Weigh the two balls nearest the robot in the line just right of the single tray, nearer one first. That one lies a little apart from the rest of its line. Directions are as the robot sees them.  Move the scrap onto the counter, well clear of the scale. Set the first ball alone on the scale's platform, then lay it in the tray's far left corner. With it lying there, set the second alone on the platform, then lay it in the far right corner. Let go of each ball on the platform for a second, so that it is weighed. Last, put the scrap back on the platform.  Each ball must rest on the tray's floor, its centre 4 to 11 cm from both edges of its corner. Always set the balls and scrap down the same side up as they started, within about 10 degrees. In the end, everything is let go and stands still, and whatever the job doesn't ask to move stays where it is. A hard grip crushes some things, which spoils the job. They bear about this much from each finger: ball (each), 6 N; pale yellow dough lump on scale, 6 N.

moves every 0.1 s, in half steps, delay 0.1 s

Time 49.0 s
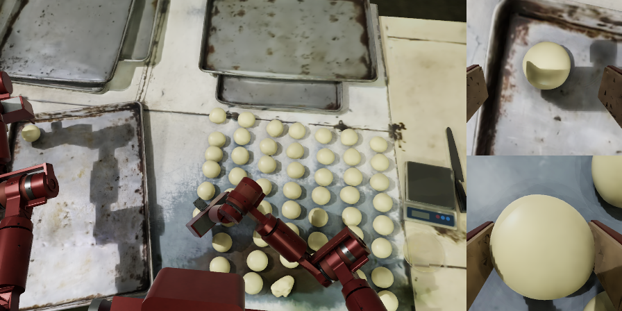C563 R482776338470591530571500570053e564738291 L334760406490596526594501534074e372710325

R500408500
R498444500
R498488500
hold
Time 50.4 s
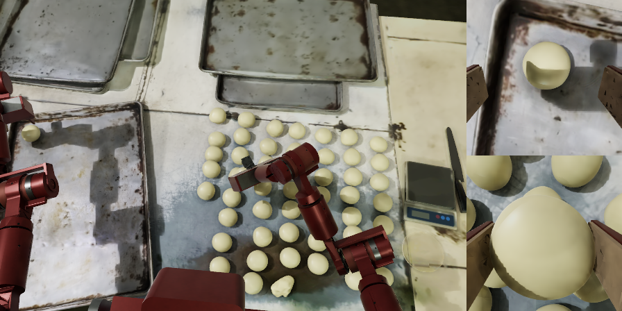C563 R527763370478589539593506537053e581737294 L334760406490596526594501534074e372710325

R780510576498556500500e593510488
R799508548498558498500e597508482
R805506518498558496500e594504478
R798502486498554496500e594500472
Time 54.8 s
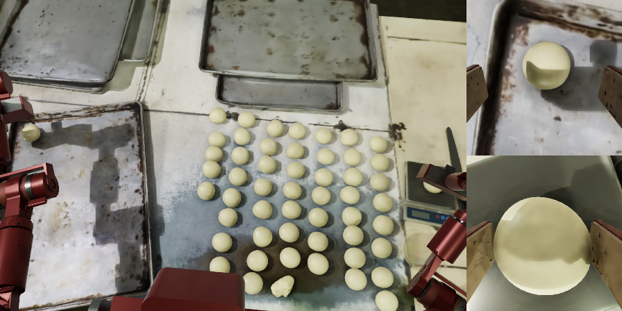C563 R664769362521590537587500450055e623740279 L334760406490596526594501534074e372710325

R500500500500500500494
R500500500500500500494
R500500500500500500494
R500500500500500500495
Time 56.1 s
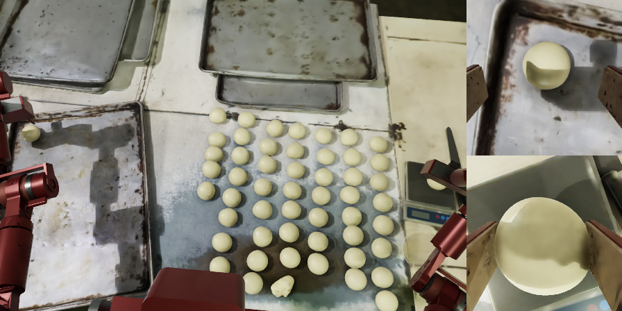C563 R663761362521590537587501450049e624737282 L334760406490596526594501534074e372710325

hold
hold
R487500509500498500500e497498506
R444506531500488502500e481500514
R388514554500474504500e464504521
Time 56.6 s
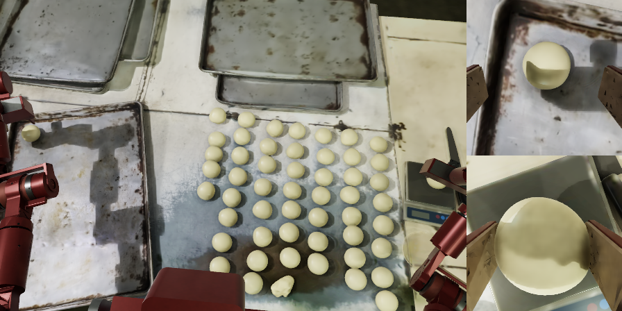C563 R658762365519591537588501453049e621737284 L334760406490596526594501534074e372710325

R332518571500462504500e444506529
R280518577501452506500e429506534
R237512571503444506500e417502535
R204506554503438506500e405500534
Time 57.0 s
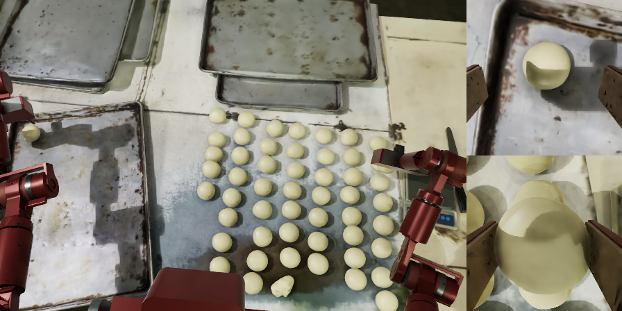C563 R612765380501591542599505487049e607738290 L334760406490596526594501534074e372710325

R181502524503434506500e396494533
R172496488502432504500e394492525
R177492454502432502500e393486521
R194490422504432500500e395482513
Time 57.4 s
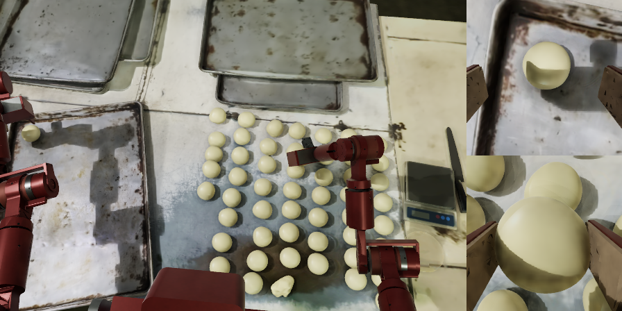C563 R534765376475590536590507543049e582735296 L334760406490596526594501534074e372710325

R222492396504436498500e400482507
R259494381504442496500e408478502
R300498375504448496500e419478497
R341502381503454494500e431480494
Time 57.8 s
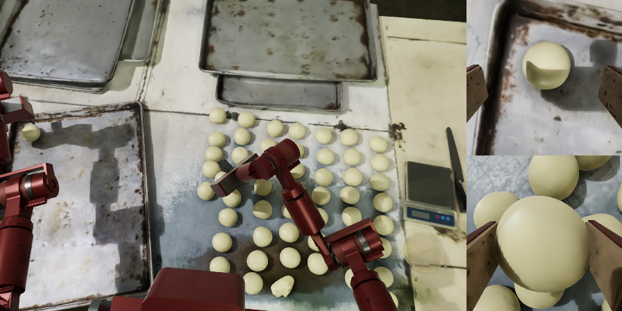C563 R489764354465590527567504574049e566732297 L334760406490596526594501534074e372710325

R383504398501464494500e443482493
R419504423502474496500e461488493
R456502456502484498500e480494496
R485500485e492498499
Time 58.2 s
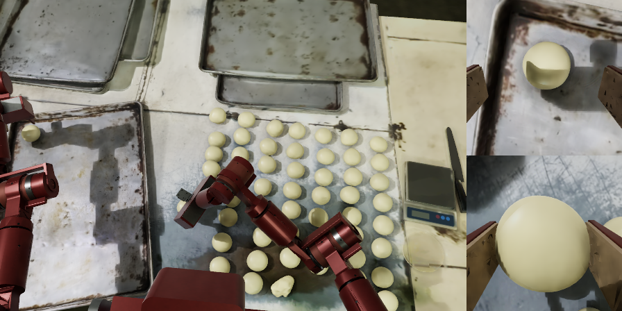C563 R470765337463591520550501586049e556729295 L334760406490596526594501534074e372710325

hold
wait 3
R500512500
R500524500
R500528498
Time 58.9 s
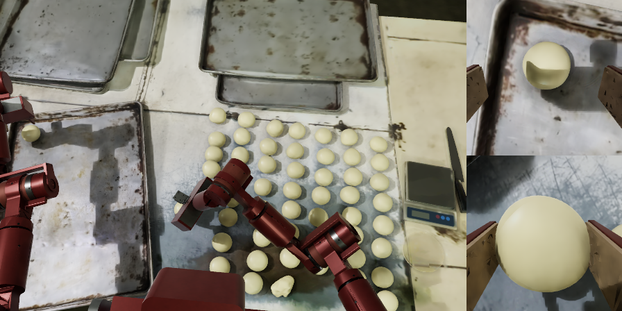C563 R470766337463591521550501587049e556730295 L334760406490596526594501534074e372710325

R500528500
R502524500
R502524500e494516482
R500526500e494518480
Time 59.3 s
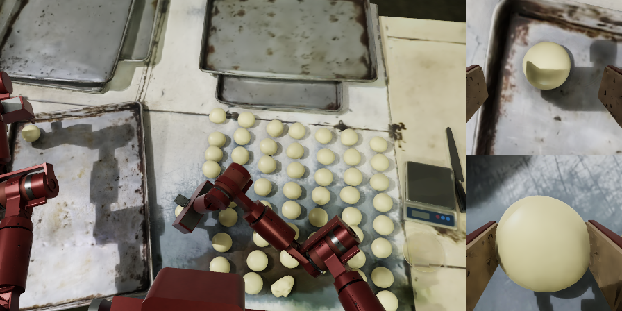C563 R470772338463591521550500587049e556732293 L334760406490596526594501534074e372710325

R498528498
R500528498
R500524498
R500516500
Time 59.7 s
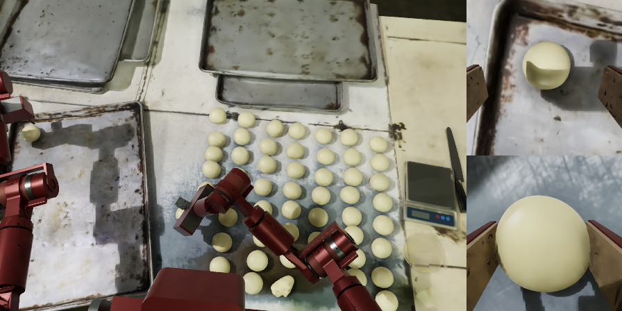C563 R469778337463591521550501587049e556735290 L334760406490596526594501534074e372710325

R500512500
R500506500500500500524
R502502500500500500524
R502502500500500500505
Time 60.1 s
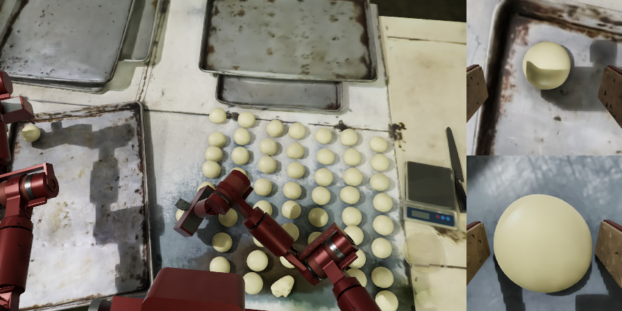C563 R470779337463591521550501587073e556736290 L334760406490596526594501534074e372710325

hold
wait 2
R500482500
R500464500
R500436500
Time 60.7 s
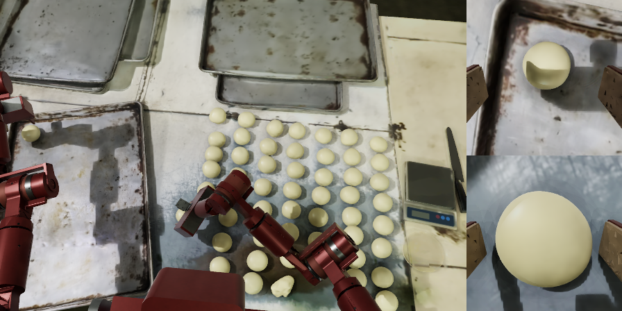C563 R470776337463591521550500587073e556734291 L334760406490596526594501534074e372710325

R500410500
R500444500
R498488502
R500500500
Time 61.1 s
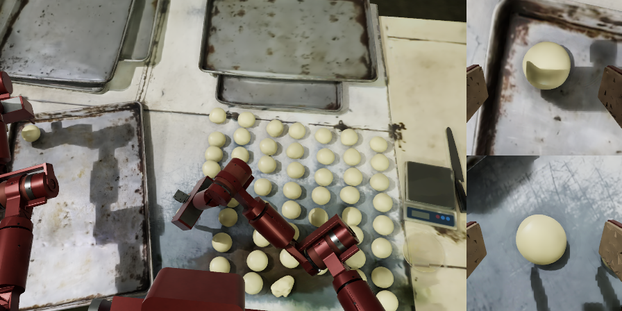C563 R470764338463590521550500587073e555730294 L334760406490596526594501534074e372710325

hold
hold
R506500495e504502500
R519496482498492498500e516508503
R537490467496480498500e530512503
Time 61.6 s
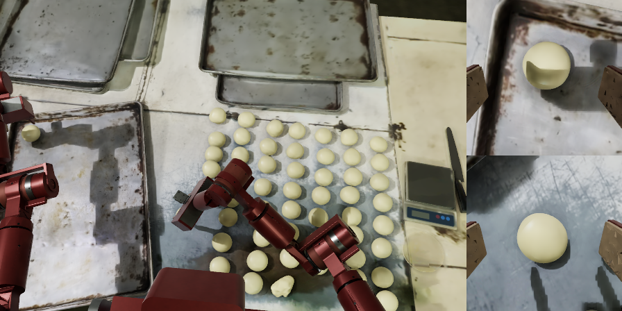C563 R471763336463591520547500588073e557731294 L334760406490596526594501534074e372710325

R558488451498470496500e549520504
R579490437497462494500e560524503
R596490423497456494500e572528500
R611494414501450492500e578530495
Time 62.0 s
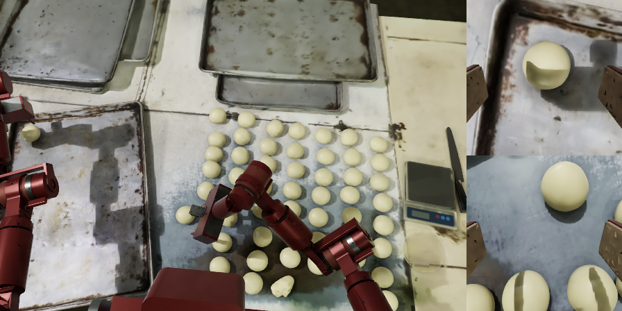C563 R491761319463593506514500599073e571736294 L334760406490596526594501534074e372710325

R626500407503446488500e582528491
R636506402503444486500e583526487
R640510403505444484500e581524481
R639514410506446481500e574520479
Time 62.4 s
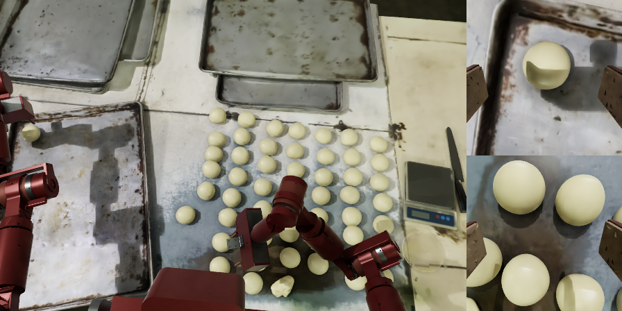C563 R516762300472596496476497597073e586741292 L334760406490596526594501534074e372710325

R630514420506452479500e567514480
R611512434504460482500e555510481
R584510453503470486500e543508484
R548506474501484492500e525504490
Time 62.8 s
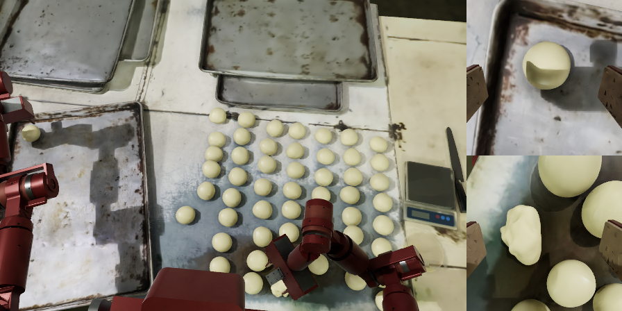C563 R540764286487599493447499585073e597743289 L334760406490596526594501534074e372710325

R517502492500494498500e510502495
hold
hold
hold
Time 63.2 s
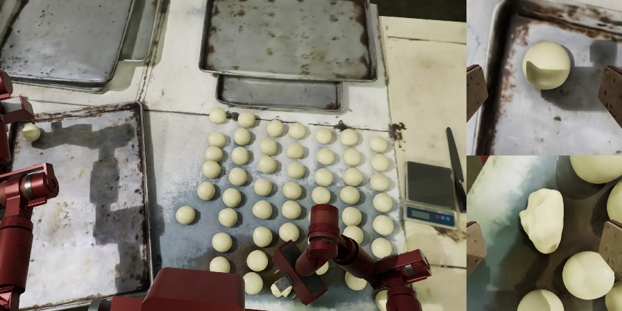C563 R542764285488599492444500583073e599744288 L334760406490596526594501534074e372711325

hold
L506500501500502500500e502504500
L526498502500510502500e510512497
L555498505500522504500e522524496
L585500507500532504500e532530493
L617500504500542504500e539538489
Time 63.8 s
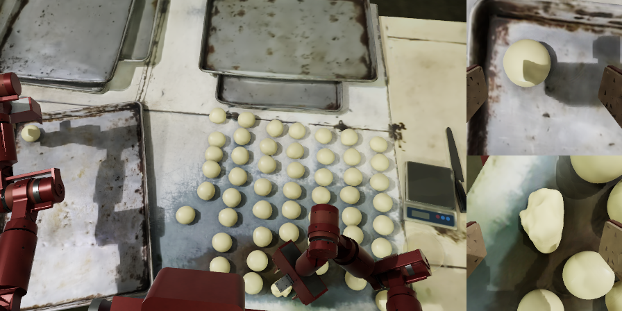C563 R542764285488599492444500583073e599744288 L346760407492596528598503519074e377715324

L650506495498554504500e547546484
L681510482498564504500e552552479
L710514464498574504500e558556473
L731520436496582502500e561556467
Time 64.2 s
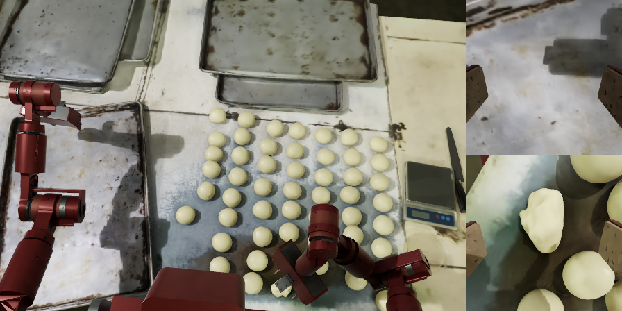C563 R542764285488599492444500583073e599744288 L384761403502596528595507471074e387725319

L741522407496586498500e565556460
L738522379496590496500e564554456
L724518354496592496500e562548452
L701512338495588494500e558542453
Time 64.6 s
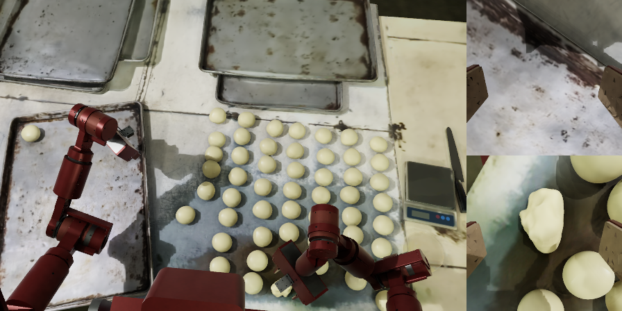C563 R542764285488599492444500583073e599744288 L435765378520596518555504416074e400736311

L670506333495580492500e554536453
L635500342497572492500e546530456
L599496365499560492500e537522463
L567494398499544494500e528514473
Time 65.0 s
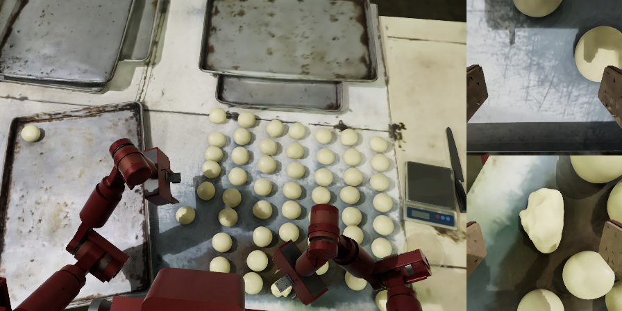C563 R542764285488599492444500583073e599744288 L467764345531595501502501400074e410742303

L537496439498526498500e517508484
L512500479498508498500e508502495
L502500498
hold
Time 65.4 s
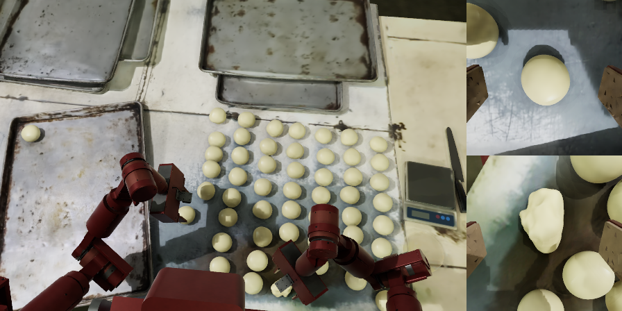C563 R542764285488599492444500583073e599744288 L471764337532595497492500400074e413744299

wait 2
L500512498e495506494
L498536496e488516481
L496542496e486518479
L496522498e493508491
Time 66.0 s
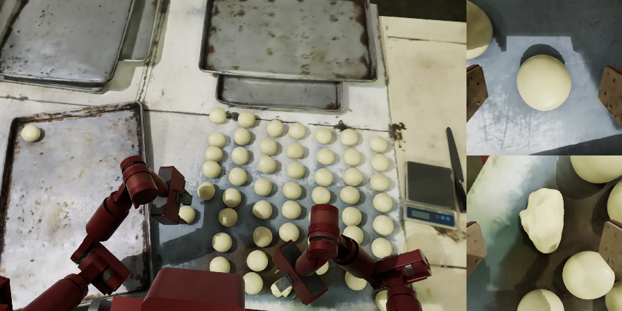C563 R542764285488599492444500583073e599744288 L471769336533594497491500400074e412746298

L498504500
hold
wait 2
L500512500500500500495
L500524500500500500495
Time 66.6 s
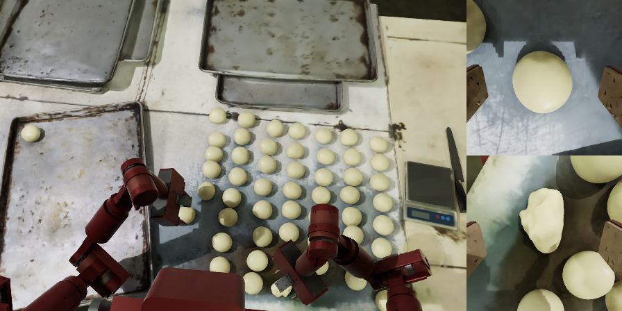C563 R542764285488599492444500583073e599744288 L471771336533594497491500400071e410747296

L498528500
L498528500e470502503
L498528500e466500505
L496528502
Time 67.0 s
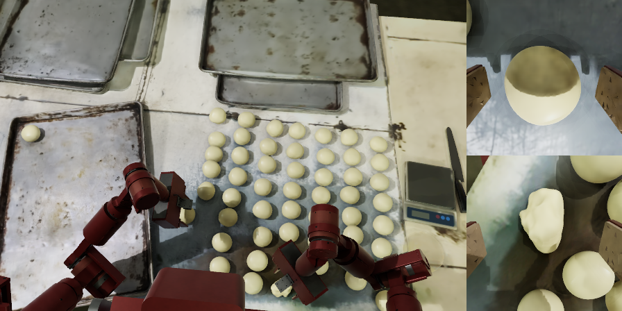C563 R542764285488599492444500583073e599744288 L470777337533594497491500400070e407748295

L500516500
L500510500
L500510500
L500506500500500502495e487496507
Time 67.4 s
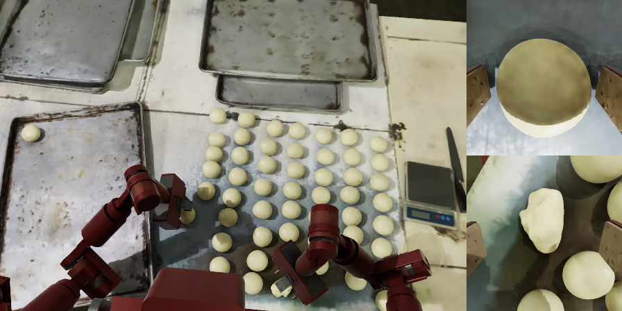C563 R542764285488599492444500583073e599744288 L470780337533594497491500400070e405748295

L500502500500500500495e487496509
L498500502502500500494
L500500500500500500495
L500500500500500500494
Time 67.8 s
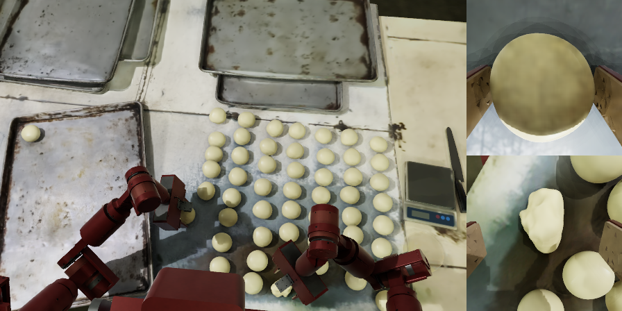C563 R542764285488599492444500583073e599744288 L470781337532595497491500400062e403748295

L500500500500500500495
L500500500500500500494
L500500500500500500495
L500500500500500500494
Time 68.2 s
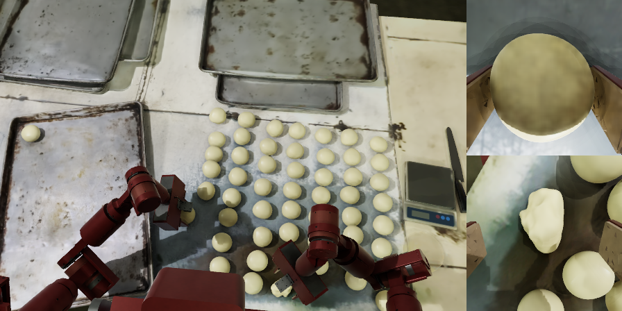C563 R542764285488599492444500583073e599744288 L470781337532595497491500400055e403748295

L500500500500500500495
L500500500500500500494
L500500500500500500495
L500500500500500500495
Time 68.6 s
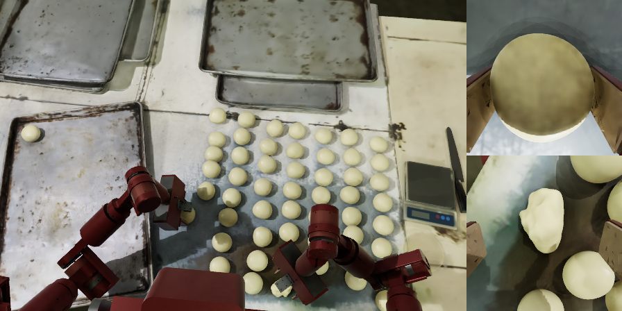C563 R542764285488599492444500583073e599744288 L470781337532595497491500400053e403748296

L500482500500500500507
L500464500
L500432500
L502404500
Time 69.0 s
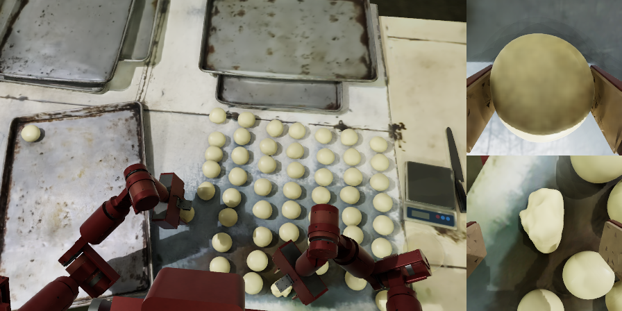C563 R542764285488599492444500583073e599744288 L470773336532595497492499400053e404746298

L502440502e505472534
L500486502e491490515
hold
hold
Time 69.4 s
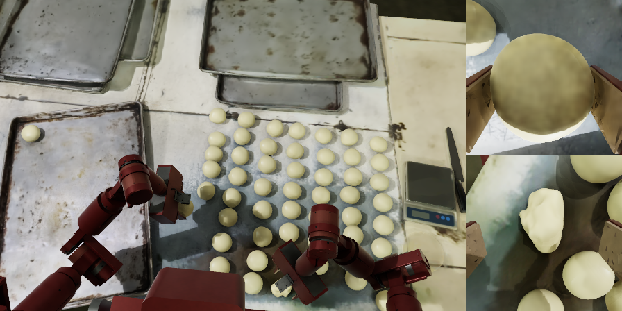C563 R542764285488599492444500583073e599744288 L470765337532595497491500400053e406742303

hold
L499500508500496500500e500498502
L495502535500486500500e499494508
L488502567500472500500e497486516
L476500596498458502500e496478524
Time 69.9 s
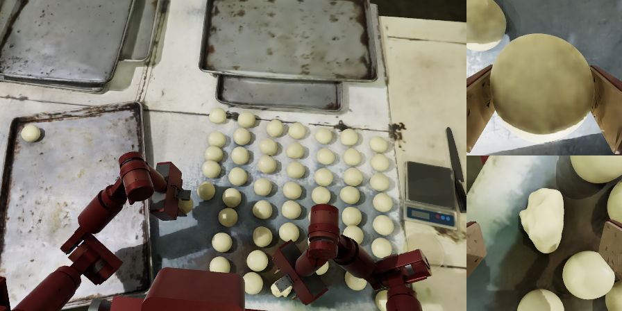C563 R542764285488599492444500583073e599744288 L469766344532595500502499400053e405740305

L462500620498446502500e497472530
L448500637500440500500e493470533
L434500646502434500500e491464535
L419500650502430502500e493460537
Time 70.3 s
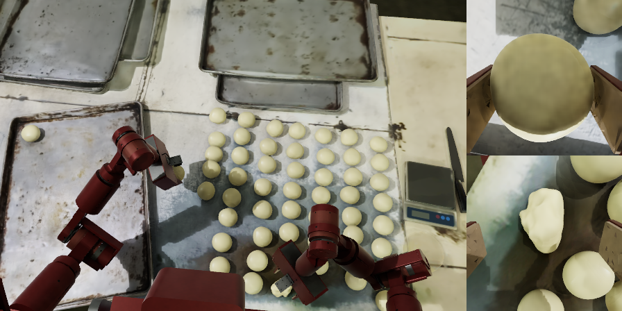C563 R542764285488599492444500583073e599744288 L458766373528595514547499412053e404734312

L406498645502432500500e493456539
L399496633502432500500e493454537
L392498618502436500500e493452535
L392500602502442500500e493454531
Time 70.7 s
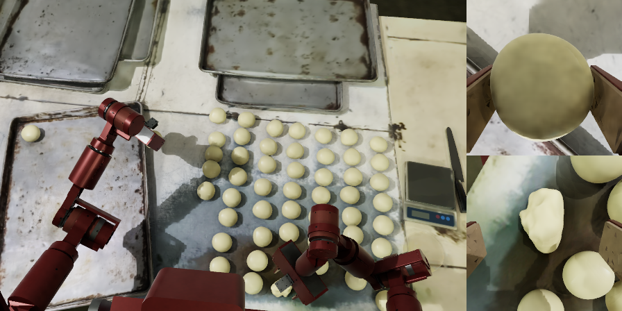C563 R542764285488599492444500583073e599744288 L436767402517595527585499447053e403725319

L401500583502446500500e494454529
L411500566502454502500e494458525
L424502549500462502500e496460520
L439504535500470500500e495468516
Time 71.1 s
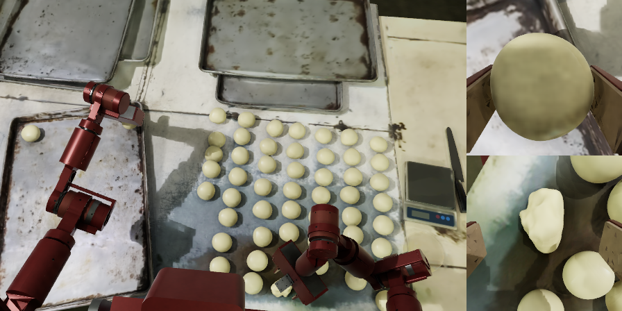C563 R542764285488599492444500583073e599744288 L416768417506595531598500481053e402716325

L458502524502480500500e497478510
L477500512500488500500e499488506
L490500505e500492504
hold
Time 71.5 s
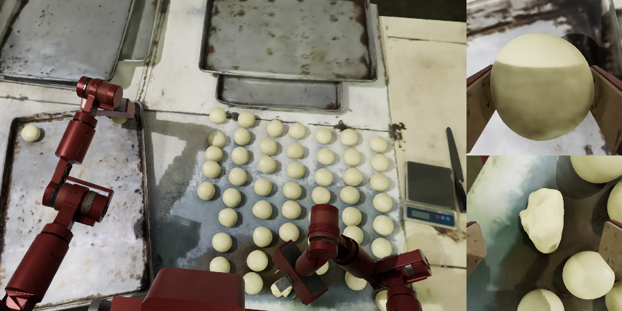C563 R542764285488599492444500583073e599744288 L410768420502595532600500492053e401713327

hold
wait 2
L503510506
L505522510
L505520510
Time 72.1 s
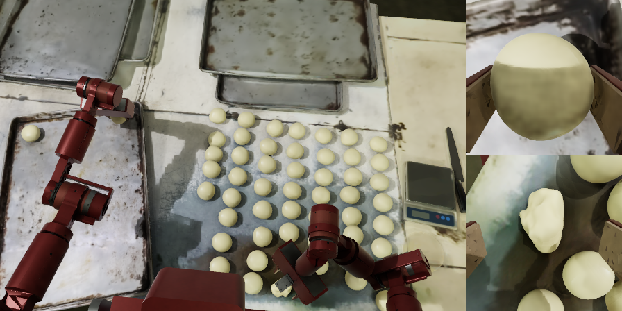C563 R542764285488599492444500583073e599744288 L410771421502595532600500492053e402712327

L503520506
L502524502
L500526498
L500526498
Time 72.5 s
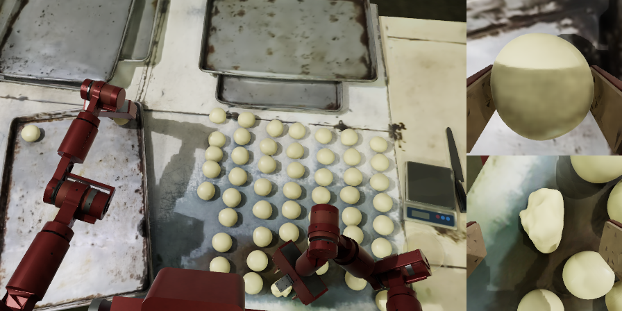C563 R542764285488599492444500583073e599744288 L410775422502595532600500492053e403711327

L500524500
L500516500
L500512500
L500506500500500500521
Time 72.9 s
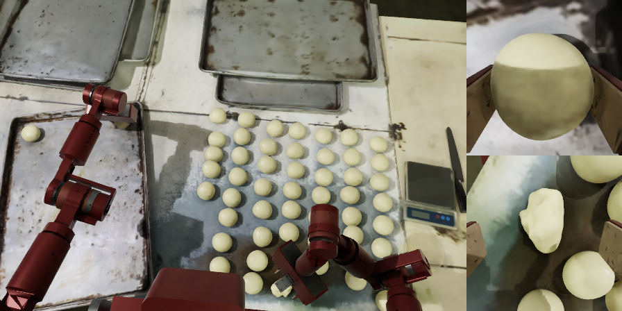C563 R542764285488599492444500583073e599744288 L410779422502595532600500492053e403711327

L500500500500500500521
hold
hold
hold
